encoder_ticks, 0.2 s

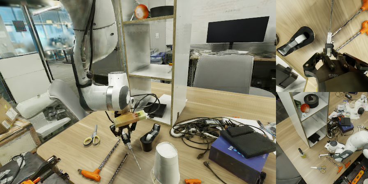R joints -11 42 13 -125 -31 164 -29, 514 57 66, 0 -2 -100, -85 53 -1, 30. Camera 118 -332 563, 74 54 -41, 56 -83 -7
1920,2525,2198,620,1693,3909,1717,30

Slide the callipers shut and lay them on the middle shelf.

1909,2529,2206,619,1697,3912,1711,0
